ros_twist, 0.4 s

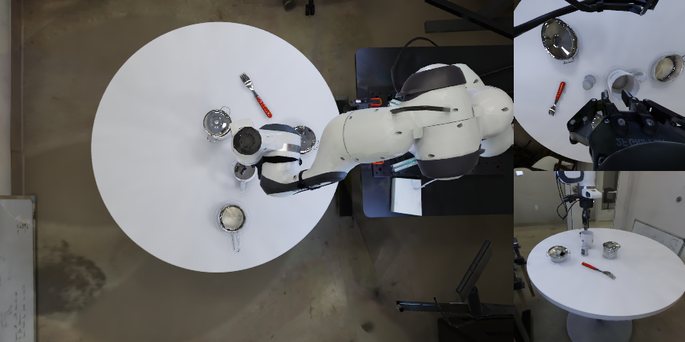R 575 81 141, 1 1 -100, 49 87 1, 36. Camera 548 218 1430, 0 -7 -100, -100 2 0

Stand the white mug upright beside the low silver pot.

twist: {linear: {x: 0.000, y: 0.000, z: -0.001}, angular: {x: 0.00, y: 0.00, z: 0.00}}
gripper: {position: 0.036}
